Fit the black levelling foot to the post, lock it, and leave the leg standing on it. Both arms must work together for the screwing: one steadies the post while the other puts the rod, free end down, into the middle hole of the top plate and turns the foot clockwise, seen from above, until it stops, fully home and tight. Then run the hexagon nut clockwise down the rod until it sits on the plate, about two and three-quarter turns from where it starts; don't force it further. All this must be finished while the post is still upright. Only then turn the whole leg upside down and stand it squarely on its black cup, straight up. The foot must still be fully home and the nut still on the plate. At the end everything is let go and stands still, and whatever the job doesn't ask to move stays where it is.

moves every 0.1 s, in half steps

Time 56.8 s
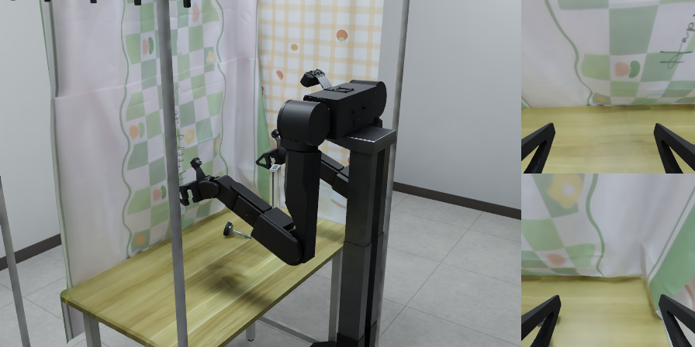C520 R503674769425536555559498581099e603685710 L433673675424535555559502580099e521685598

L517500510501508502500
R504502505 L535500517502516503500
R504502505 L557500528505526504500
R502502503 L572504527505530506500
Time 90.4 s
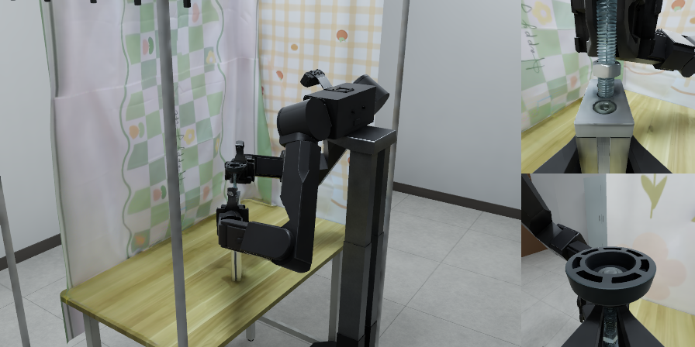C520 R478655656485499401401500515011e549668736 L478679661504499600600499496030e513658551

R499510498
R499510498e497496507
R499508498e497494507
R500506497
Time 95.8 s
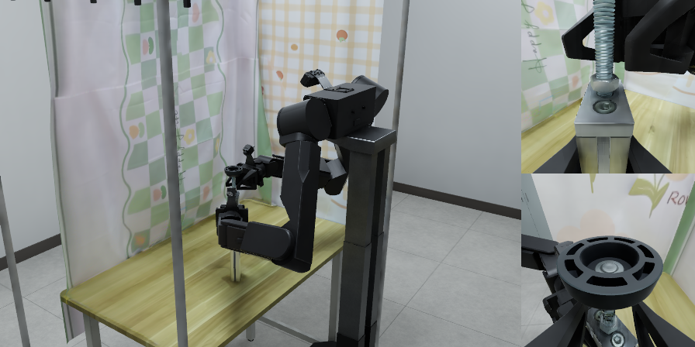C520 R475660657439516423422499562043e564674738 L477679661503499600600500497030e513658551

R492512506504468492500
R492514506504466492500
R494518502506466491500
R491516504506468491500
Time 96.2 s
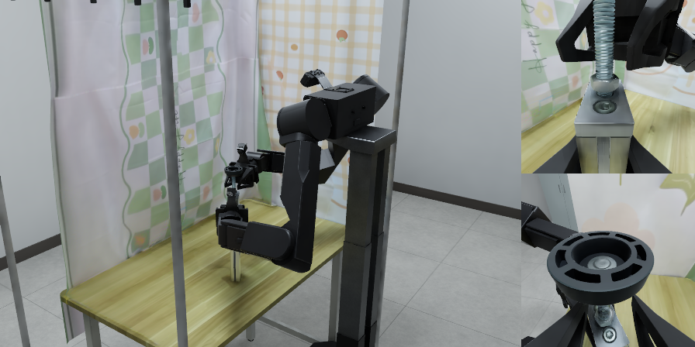C520 R475661658461521410408500540043e554664746 L477679661503499600600500497030e513658551

R491512501505468494500
R492510499505466494500
R493506493503466493500
R493502493504466495500
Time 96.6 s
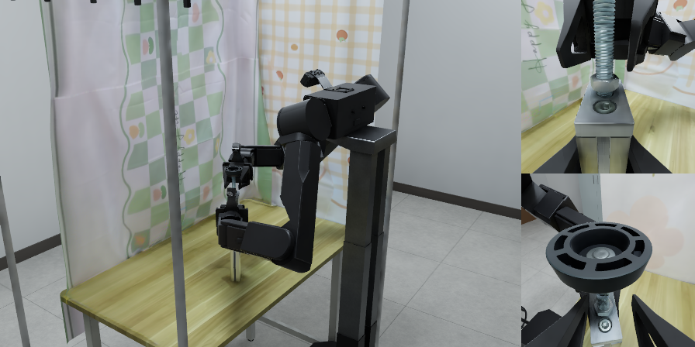C520 R476662659486526405401500515043e542654749 L477679661503499600600500497030e513658551

R499502491504466495500
R505496484502468499500
R514488478498472501500
R510492480497484500500
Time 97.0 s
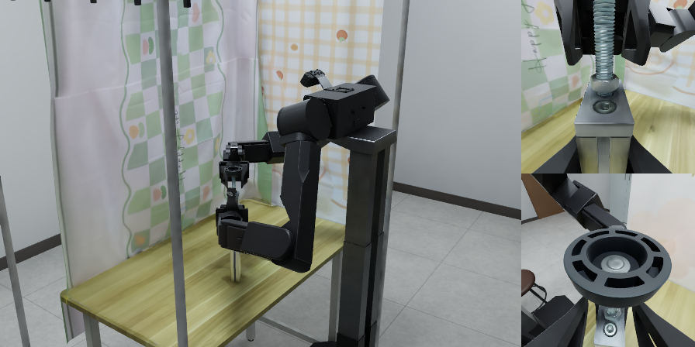C520 R478661658506528404400499494043e532646748 L477679661503499600600500497030e513658551

R501496487
R499500491
R503498490
R503498490
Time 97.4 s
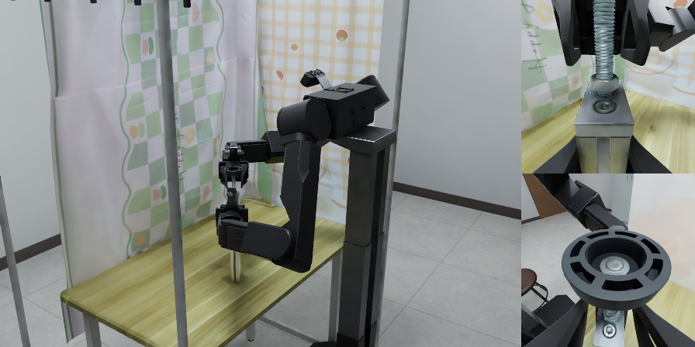C520 R478661658506528404400499493043e532646747 L477679661503499600600500497030e513658551

R503498490
R503498490
R503498493
hold
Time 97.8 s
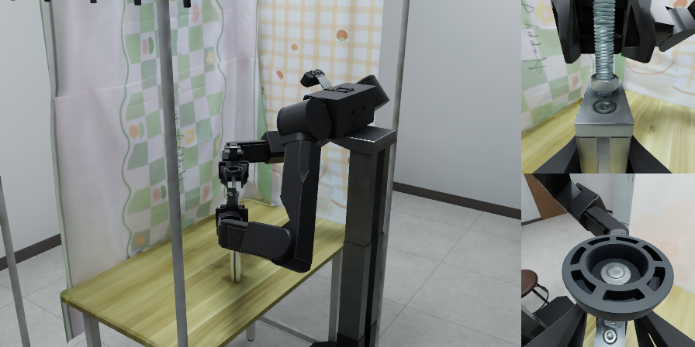C520 R478660657507527404400499492043e531646747 L477679661503499600600500497030e513658551

hold
hold
R500502500500500500460
R500500500500500500460
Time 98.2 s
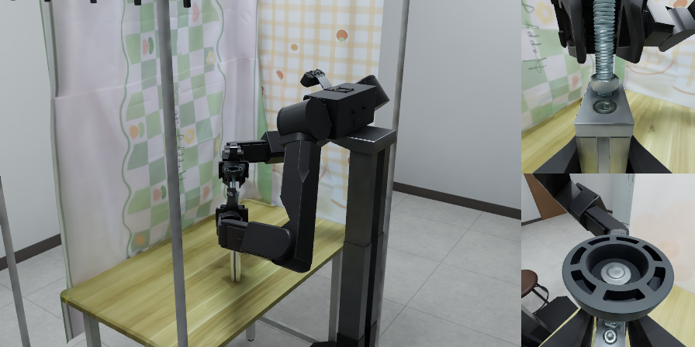C520 R478660657507527404400499492030e531646747 L477679661503499600600500497030e513658551

R499502498500500500471
R502502499500500500491
R502502499500500500491
R502500499500500500491
R511492492500508503491
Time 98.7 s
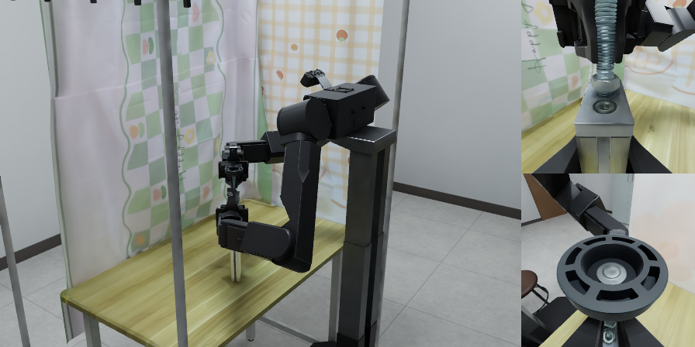C520 R478660656506528404400499494011e532647747 L477679661503499600600500497030e513658551

R522484486496514505491
R527482486494522505491
R525484487494528502491
R522482486494532502491
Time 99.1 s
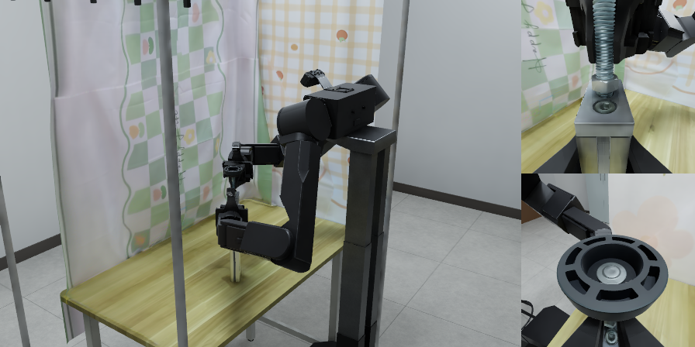C520 R477660656484528405401501517011e541653749 L477679661503500600600500497030e513657551

R519484486494534505491
R518484487494534505491
R515482487495534504491
R513482488495534504491
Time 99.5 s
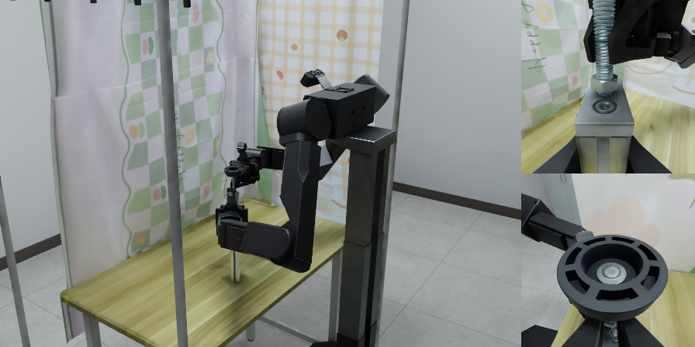C520 R477660656458528414410500544011e553664746 L477679661503500600600500497030e513657551

R511484487494534502491
R509486489494534502491
R506486488495534504491
R505488489494536502491
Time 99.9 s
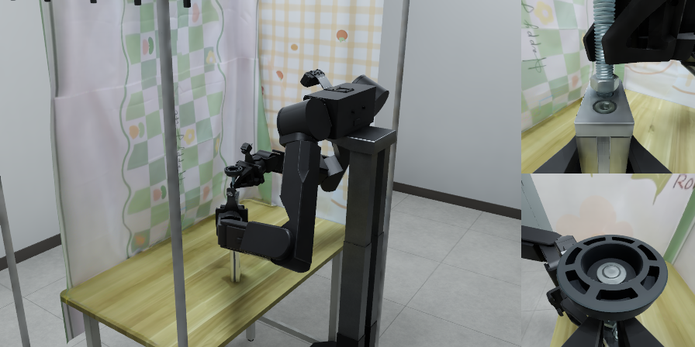C520 R476660657436527428426500567011e563673738 L477679661503500600600500497030e513657551

R500490490494536499491e542550425
R499494491494536499491e537546419
R497494492494538499491
R495498496498532501491
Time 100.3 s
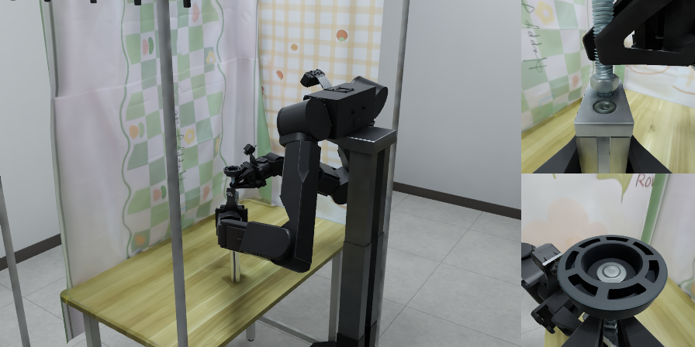C520 R475660657419527448446501584011e570681725 L477679661503500600600500497030e513657551

R493498500501524502490
R494502502502516499490
R496500501500508500490
R496500501
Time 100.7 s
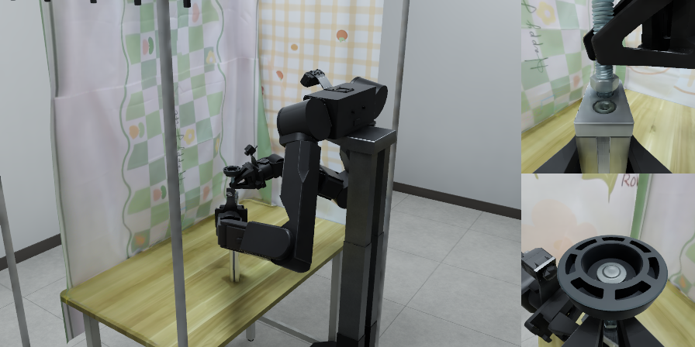C520 R475660657415527456454500589011e572683719 L477679661502500600600500498030e513657551

R496502501
R496502501
R496502501
R496502501
R496502501
R496500501
R496502501500502500514
R496502501500502500513
R496502501500502500511
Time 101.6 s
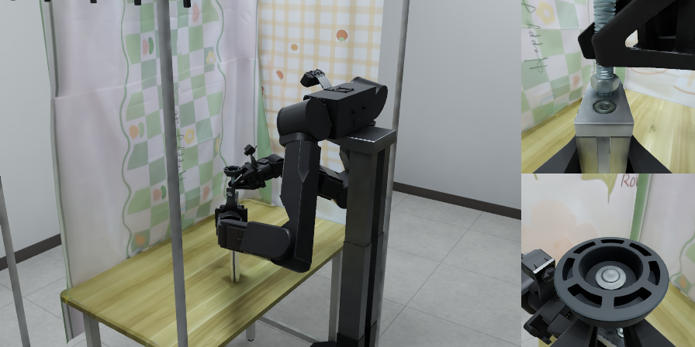C520 R475660657414527456454501589021e572683719 L477679661503500600600500497030e513657551

hold
hold
hold
R498504504504492499523
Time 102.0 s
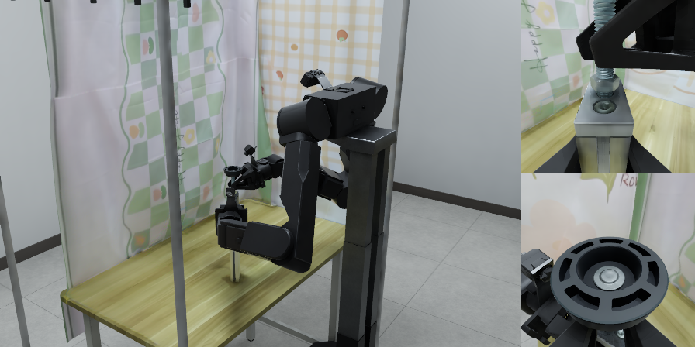C520 R474660657415527456454500589026e571682720 L477679661503500600600500497030e513657551

R493506507506484498523
R488506514506474498513
R486506522508470497500
R486508525509470496500
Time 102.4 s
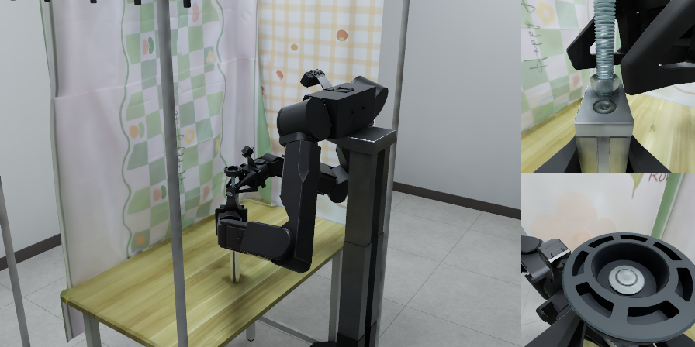C520 R475662654427530439436500577043e566678728 L477679661503500600600500497030e513657551

R485506523508470497500
R485506523505470496500
R485508523505470496500
R485510523506470495500
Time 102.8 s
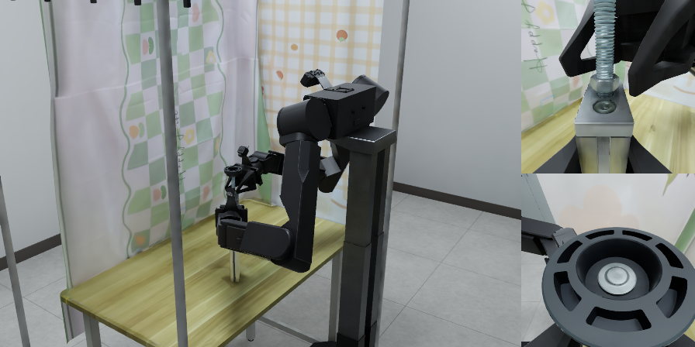C520 R475663655445533423419501558043e558671739 L477679661503500600600500497030e513657551

R485510521506468495500
R485508521508468497500
R487514517508468497500
R487512517506468495500
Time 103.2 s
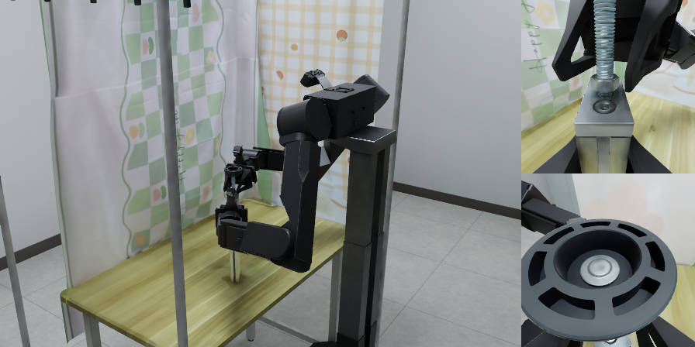C520 R475664656467535413407501536043e548662745 L477679661503500600600500497030e513657551

R488512514506468495500
R484506509505468496500
R486504505503468498500
R489504505504468499500
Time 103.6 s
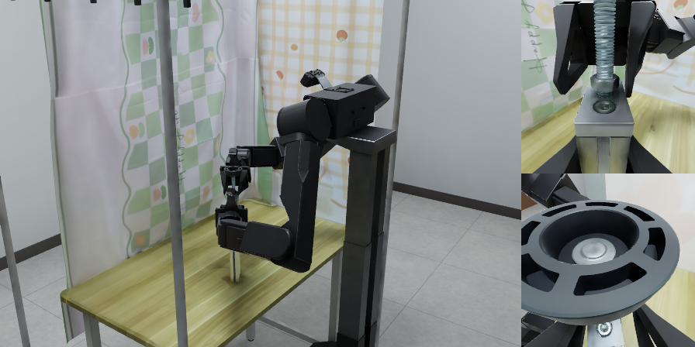C520 R475666657488537408401502514043e539653747 L477679661503500600600500497030e513657551

R494502505503468498500
R494498502503476500500
R494492499503486500500
R503490498502488503500
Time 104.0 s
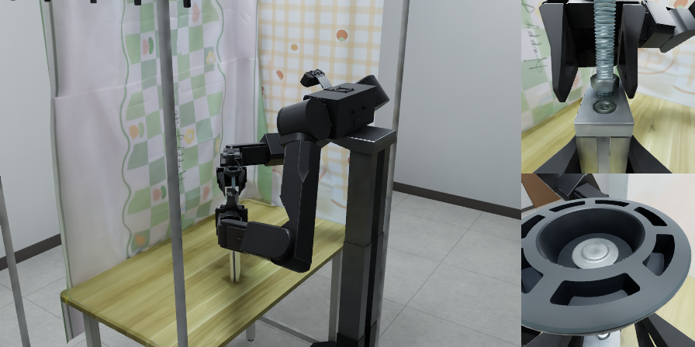C520 R476667656506538408400502495043e530647744 L477679661503500600600500497030e513657551

R507490500501486504500
R502488499501490504500
R494492502
R494492505
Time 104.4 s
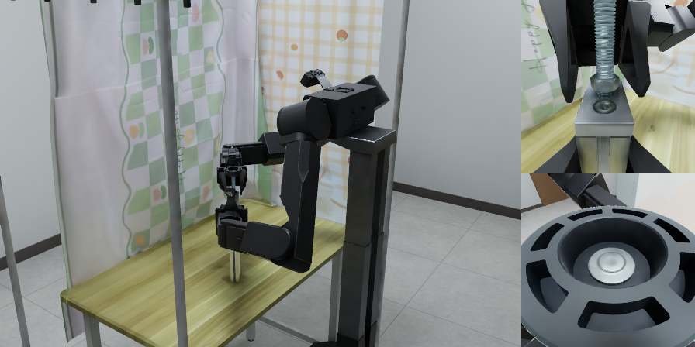C520 R478666655510538408401501489043e529646744 L477679661503500600600500497030e513657551

R496494505
R496494505
R496494505
R496494505
R498496501
hold
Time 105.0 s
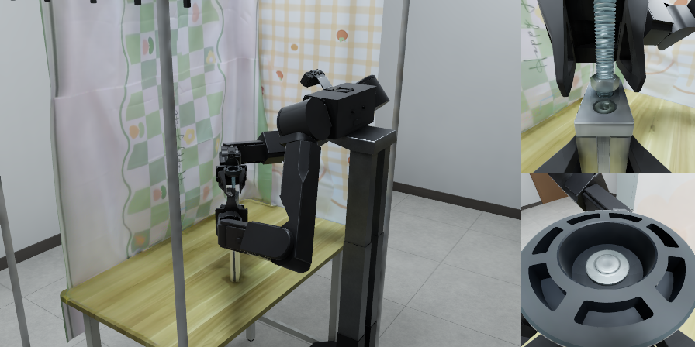C520 R477665655510539408401500489043e528645744 L477679661503500600600500497030e513658551

hold
hold
R511492495500506503469
R521484488496514505469
R529480486494524505481
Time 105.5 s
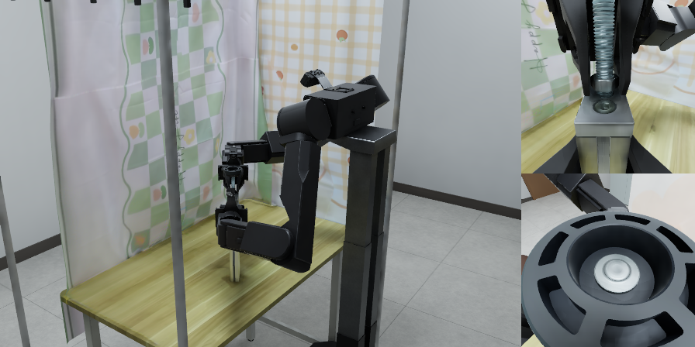C520 R477665655505542409400498494020e530646746 L477679661503500600600500497030e513658551

R523482484490534503493
R521482485488534501493
R518482487490534503493
R515484487491536501490
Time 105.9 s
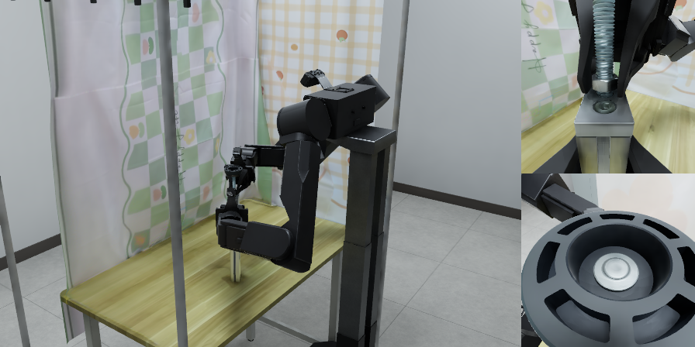C520 R477665655475540412404499527020e544657747 L477679661503500600600500497030e513658551

R515484487491536501490
R515484487491536501490
R512484486491536501490
R511486487491536501490
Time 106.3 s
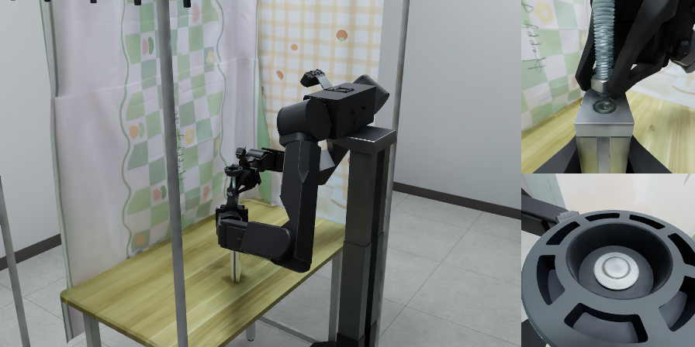C520 R476665656451540423415499553020e555667742 L477679661503500600600500497030e513658551

R511488487491536501490
R508490487492538499490
R506492488492538499490
R503494488492538499490
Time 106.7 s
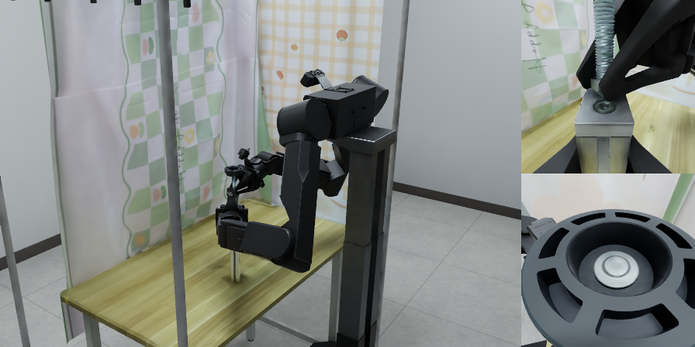C520 R475665656431540440434500576020e563676732 L477679661503500600600500497030e513658551

R503498488493538497490
R503500488493538497490
R501502492493540497490
R500506493493540497504
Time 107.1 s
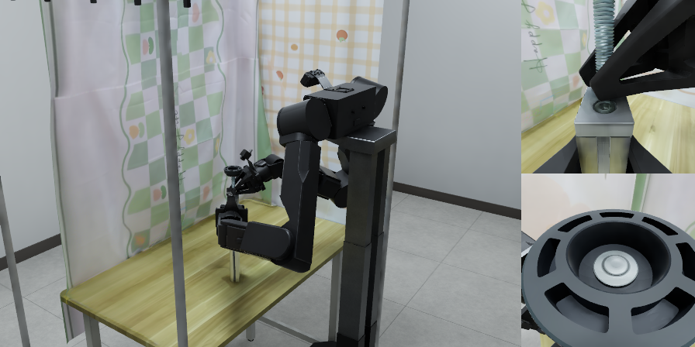C520 R474665657416539463460500591020e569683718 L477679661503500600600500497030e513658551

R499506491495540496500
R498508494498540497490
R498510494498538497490
R499506498499534498526
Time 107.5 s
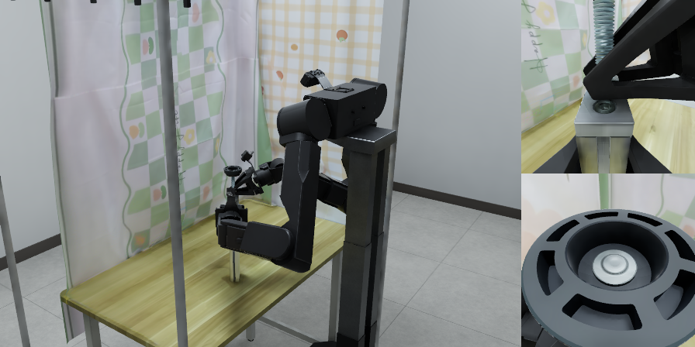C520 R474665658409539488487500599022e572686703 L477679661503500600600500497030e513658551

R497498502498530501526
R498492504500506503519e489498505
R504496499501484502500e484494553
R501496509507470503500
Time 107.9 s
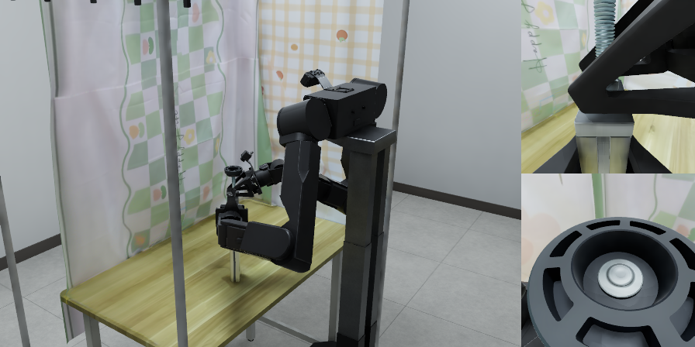C520 R474665657409539488487500599043e571685703 L477679661503500600600500497030e513658551

R499494513504466502500
R497494512502464503500
R496500518503466500500
R494504522504466499500
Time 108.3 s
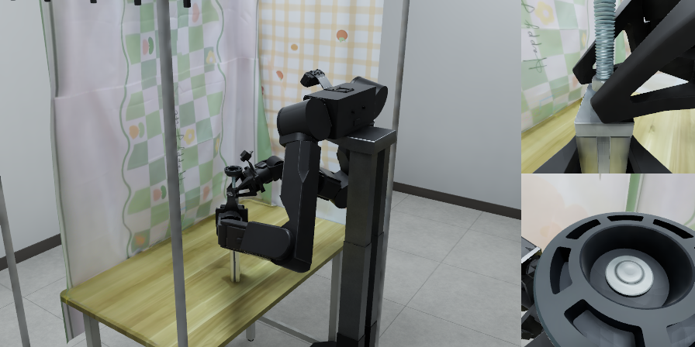C520 R474665656415539465462499592043e567682718 L477679661503500600600500497030e513658551

R493504517502466499500
R489508523503466498500
R488512521505466496500
R484516526505468496500
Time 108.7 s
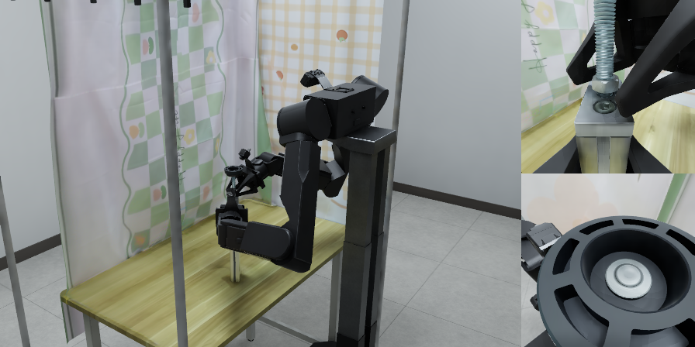C520 R475665655432539439433499574043e561674734 L477679661503500600600500497030e513658551

R485514523502468496500
R485514523502468496500
R482514523502468496500
R484514522502468496500
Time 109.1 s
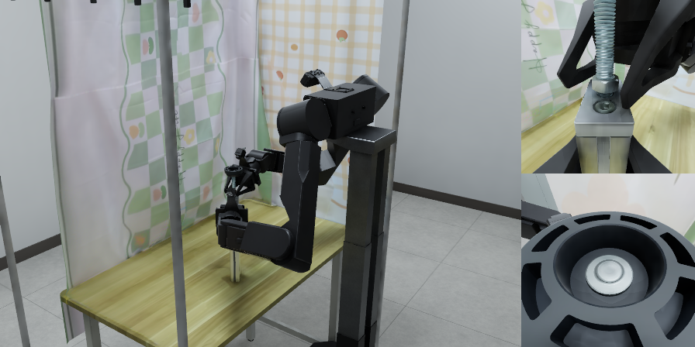C520 R475665656451539422415499553043e553665744 L477679661503500600600500497030e513658551

R485514521501468494500
R489516515503468493500
R489518513503466493500
R487512509501466494500
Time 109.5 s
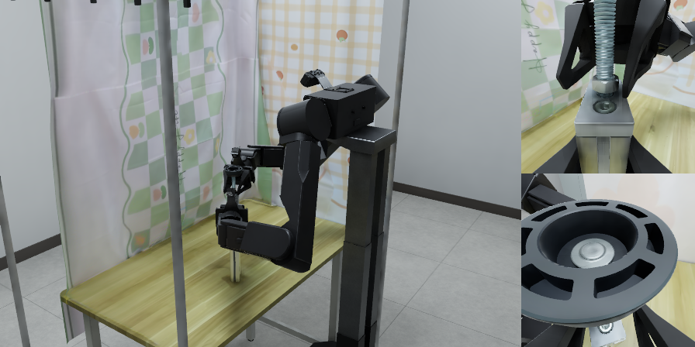C520 R475666658475540412404500528043e543655749 L477679661503500600600500497030e513658551

R486510505501466494500
R490508503499464496500
R493506500499464496500
R493504497500478497500
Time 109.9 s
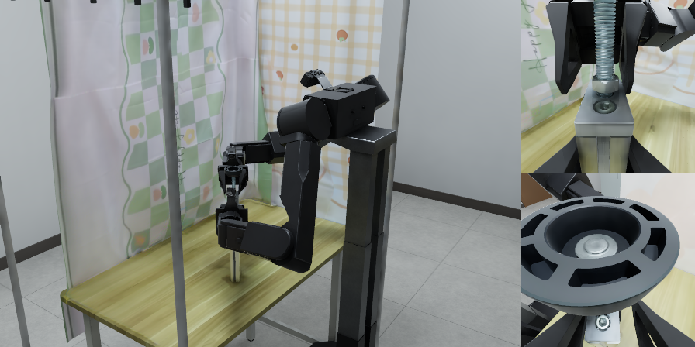C520 R476666657500540408400501500043e532646748 L477679661503500600600500497030e513658551

R496500495500488500500
R508498494498488501500
R508498494498488501500
R506496491500488503500
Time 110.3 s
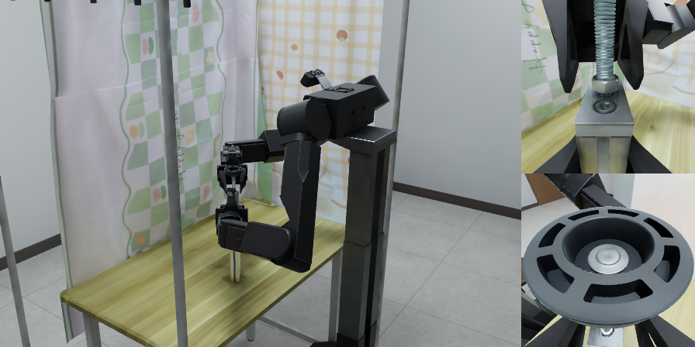C520 R477665656508538408400500491044e529644746 L477679661503500600600500497030e513658551

R503498493501494502500
R498500497
hold
hold
hold
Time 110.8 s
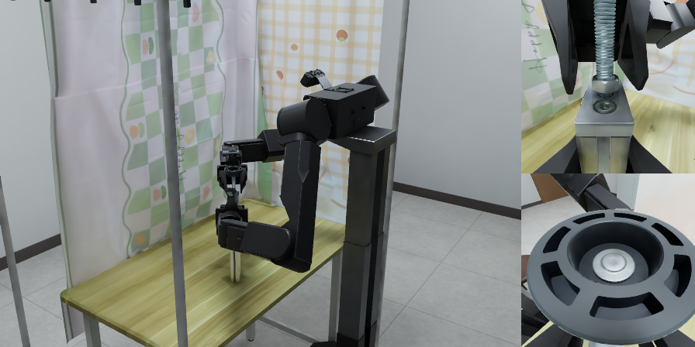C520 R478665656510539408401500489044e529644746 L477679661503500600600500497030e513658551

R509492491498506501469
R521484485496514505469
R531480485494522505481
R527484483490532503494
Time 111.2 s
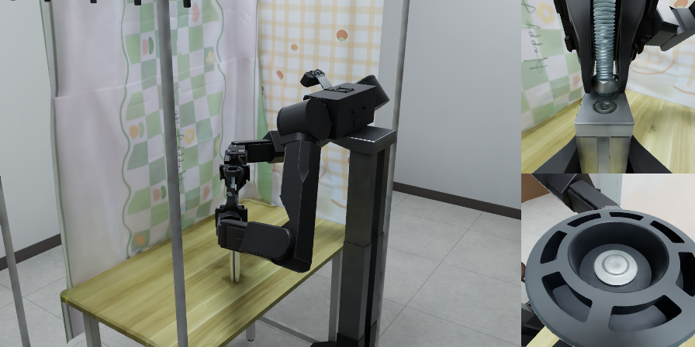C520 R477665656494541409400499506019e534647749 L477679661503500600600500497030e513658551

R524482482488534501494
R521482485491534501494
R518484484491534501504
R518484484490534503500
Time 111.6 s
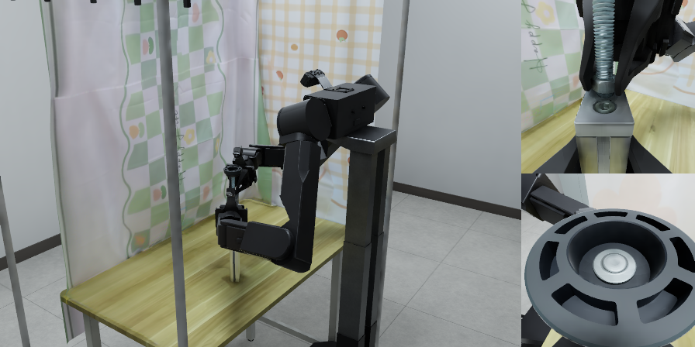C520 R476665656468540414406500534019e546658749 L477679661503500600600500497030e513658551

R518484484491534501500
R515486484494534502500
R514486485492536503500
R512488486491536501500
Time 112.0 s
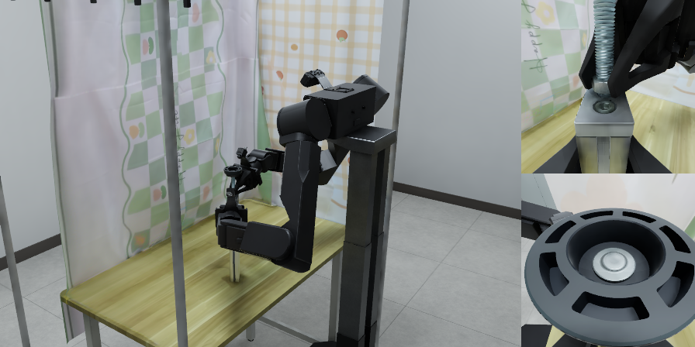C520 R476665656445540427420499560019e556668743 L477679661503500600600500497030e513658551

R509490486492536499500
R508492487492536499500
R505496486493538500500
R505500486493538497500
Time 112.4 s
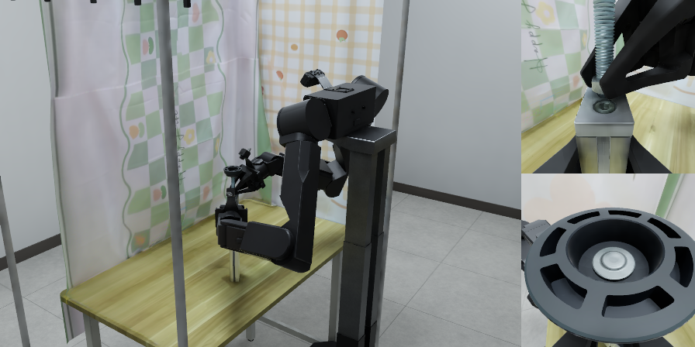C520 R475665657426539445440500580019e564676731 L477679661503500600600500497030e513658551

R503500488493538497500e536544410
R501500492494538499500e533538409
R500504490495540496500
R499508491496540495500
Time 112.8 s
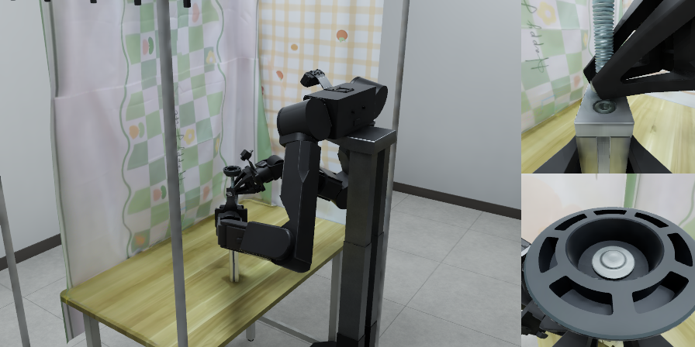C520 R474665657414540469467500594019e569683715 L476679661502500600600500498030e513658551

R498510494496540498500 L504500502
R496512495498538497500 L504500502
R496506498499534498526 L506500501
R497498502501530502526 L506500501
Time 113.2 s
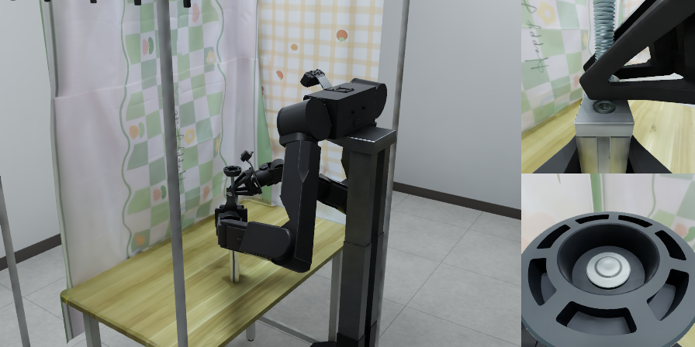C520 R473664659408538494493499600034e571685702 L477679661502500600600500498030e513658551

R501494504501506502518e489498505 L506500501
R508496497500484500500e484494553
R503492510505470504500
R499490513504464505500
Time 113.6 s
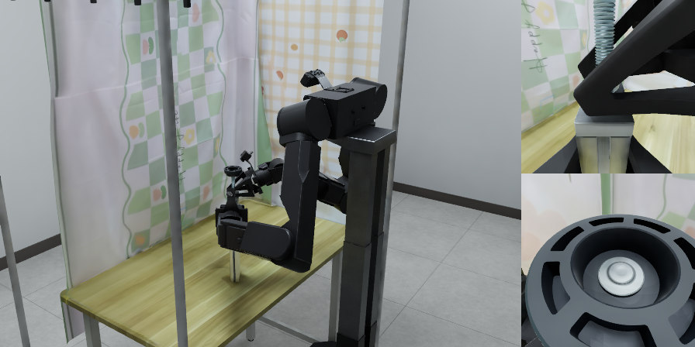C520 R473665657409539485483500599043e569684707 L477679661503500600600500497030e513658551

R499494516504464502500
R497500517503464500500
R492500523504468502500
R492504520504468499500
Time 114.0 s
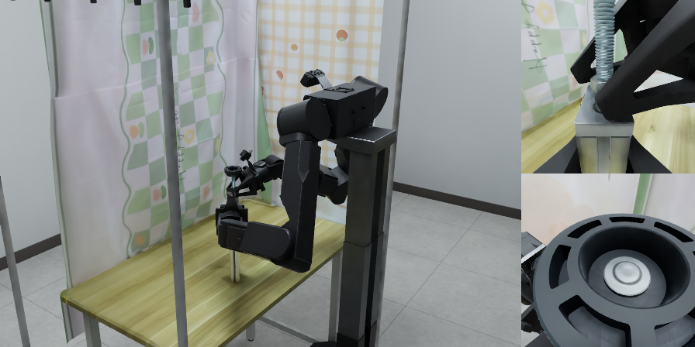C520 R475665655419539456451499587043e564679726 L477679661503500600600500497030e513658551

R491506519503466498500
R489510523503466498500
R486514525503468498500
R484514526503468498500
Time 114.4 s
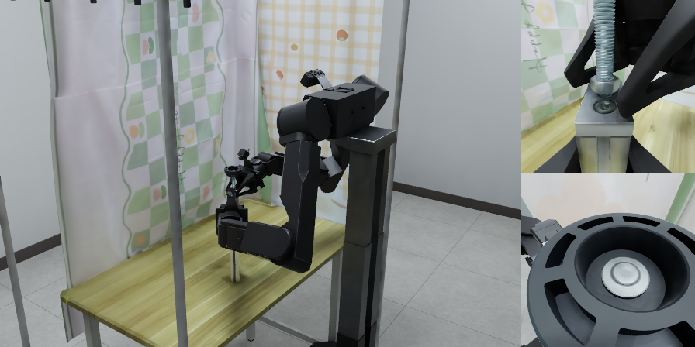C520 R475666655436539434428499569043e558671739 L477679661503500600600500497030e513658551

R485512523502468496500
R483512525504468495500
R485514521502468496500
R487514519502468496500
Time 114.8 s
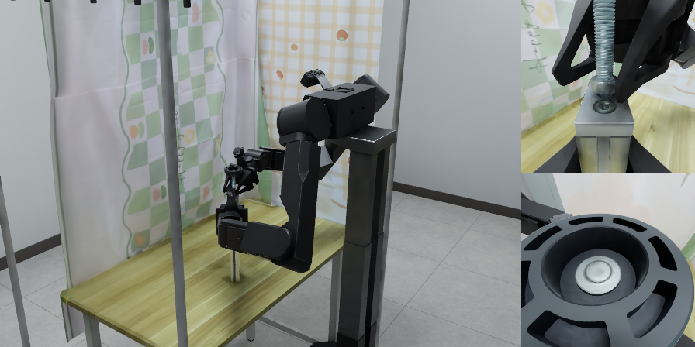C520 R474665656456539419412500547043e550661747 L477679661503500600600500497030e513658551

R490516517504466495500
R488516514502466496500
R487512512501466494500
R487512507501466494500
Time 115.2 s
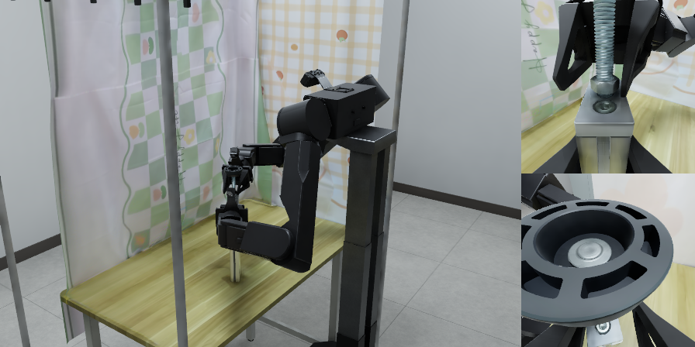C520 R475666658478540411403501524043e541652751 L477679661503500600600500497030e513658551

R491508504502464496500
R494506502499464496500
R497504500500476497500e460476479
R498504497502488499500
